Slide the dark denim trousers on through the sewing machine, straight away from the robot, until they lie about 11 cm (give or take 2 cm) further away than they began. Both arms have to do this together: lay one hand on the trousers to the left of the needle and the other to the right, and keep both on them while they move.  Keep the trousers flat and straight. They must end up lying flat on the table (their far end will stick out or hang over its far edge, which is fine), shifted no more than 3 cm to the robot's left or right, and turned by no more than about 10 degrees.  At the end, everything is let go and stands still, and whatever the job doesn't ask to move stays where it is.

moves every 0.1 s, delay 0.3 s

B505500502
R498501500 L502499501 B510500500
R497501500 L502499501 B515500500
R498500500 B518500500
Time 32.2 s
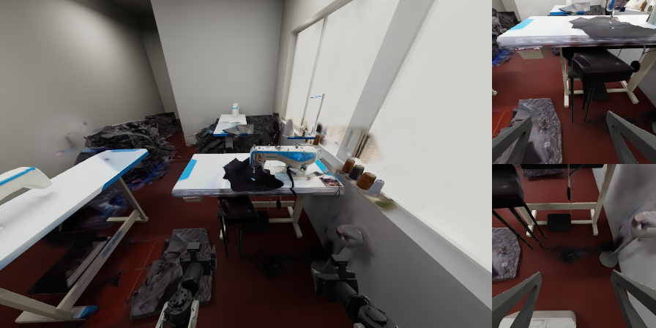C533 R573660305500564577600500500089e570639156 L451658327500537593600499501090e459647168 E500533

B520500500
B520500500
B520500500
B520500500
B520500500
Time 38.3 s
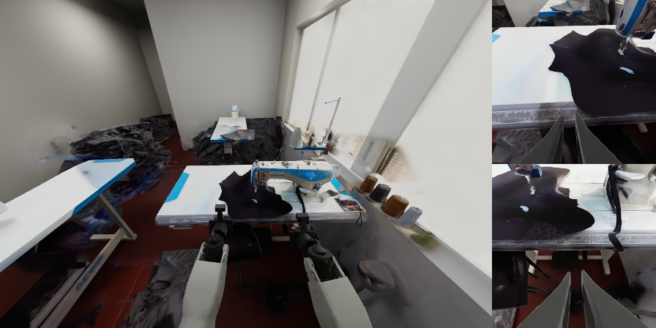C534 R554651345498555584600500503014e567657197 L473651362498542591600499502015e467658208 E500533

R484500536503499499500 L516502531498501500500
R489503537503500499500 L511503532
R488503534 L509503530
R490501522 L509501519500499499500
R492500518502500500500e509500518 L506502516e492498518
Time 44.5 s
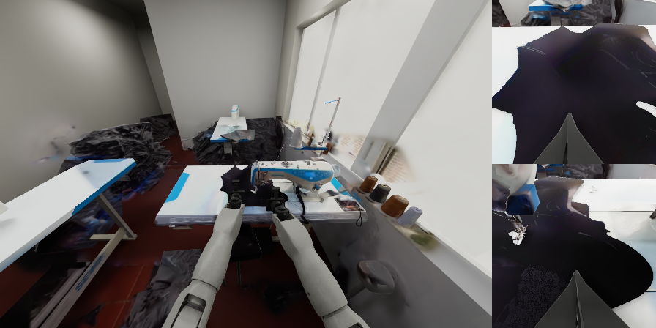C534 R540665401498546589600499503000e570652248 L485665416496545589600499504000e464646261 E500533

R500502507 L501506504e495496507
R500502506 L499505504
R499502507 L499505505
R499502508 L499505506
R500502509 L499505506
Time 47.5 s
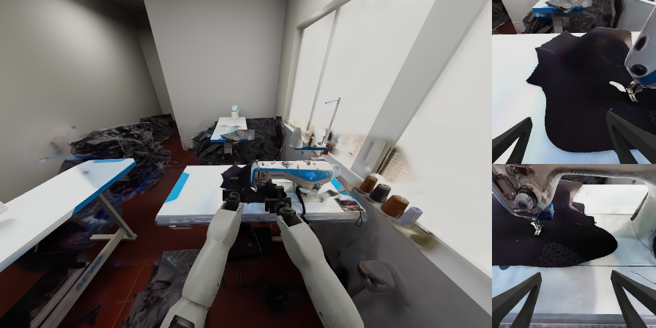C534 R541652386497549587600499504089e574655239 L484650402496548588600500505089e459650252 E500533

R501484497504501501500e512500500 L503491493e491501497
R502484498504500500500 L501492495
R502484501504500501500 L500492497
R500485503504501501500 L502492499
R500486504504501501500 L502493500
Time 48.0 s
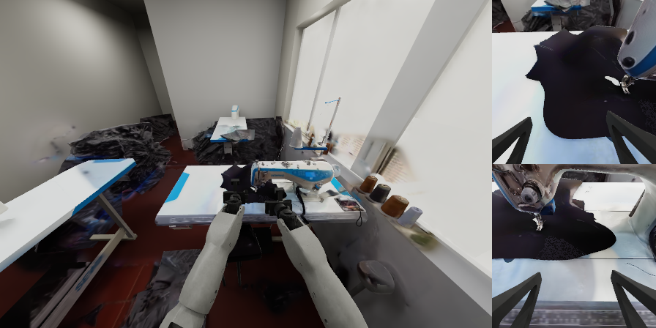C534 R541651382497550587600499504089e576656237 L485650398496548588600500504089e457651249 E500533

R499486504504501502500 L502493501
R500486504503500501500 L502493501
R500486504503500501500 L501494501
R501489504503501501500 L501496500
R500492503 L501498500
R500496502
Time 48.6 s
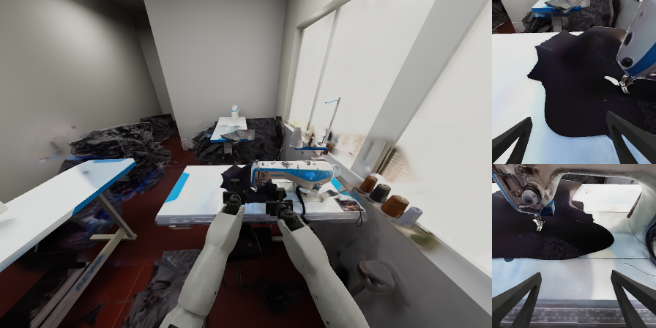C534 R541650382497549587600499504089e577656236 L485649397496548588600500504089e457652249 E500533

R499497501
hold
hold
hold
hold
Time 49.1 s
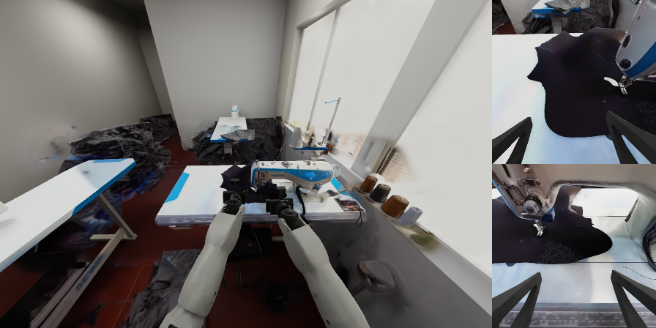C534 R541648382498547588600499503089e577656237 L485648397496547588600500504089e457652249 E500533

hold
hold
hold
hold
hold
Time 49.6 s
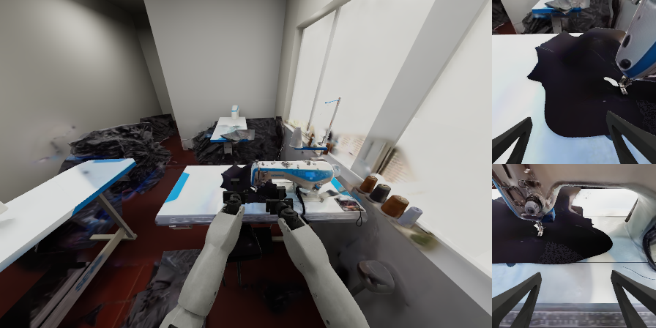C534 R541648382498547588600499503089e577656237 L485648397496547588600500504089e457652249 E500533

hold
hold
hold
hold
hold
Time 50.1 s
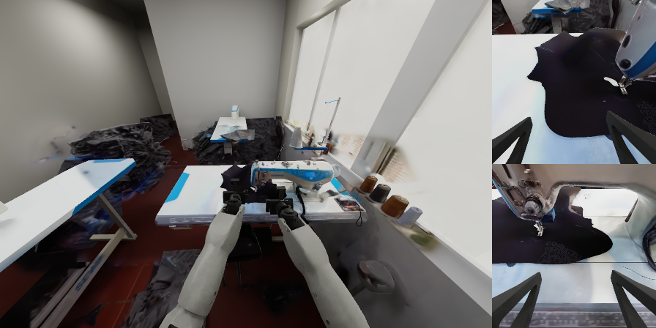C534 R541648382498547588600499503089e577656237 L485648397496547588600500504089e457652249 E500533

done
